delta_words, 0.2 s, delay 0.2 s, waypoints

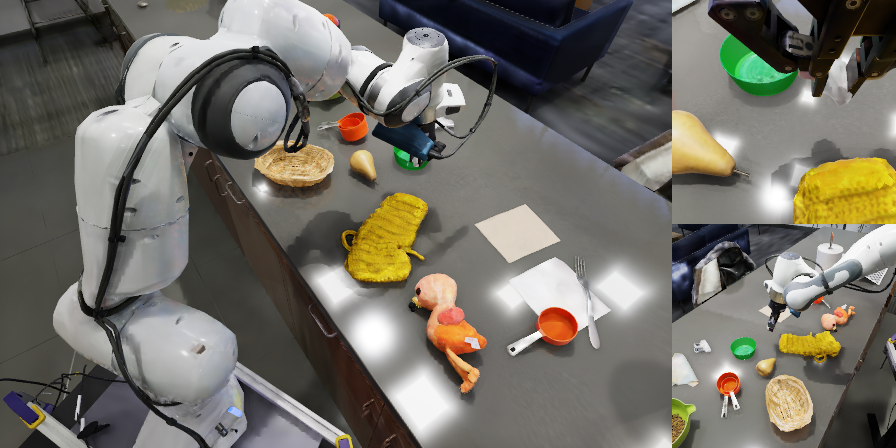R 204 653 734, 14 98 17, 76 1 -64, 21. Camera 781, 0 78 63, 100 0 0

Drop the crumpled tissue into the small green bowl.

R right 4 down 21 away 119 cw 1 tipleft 1 close 21
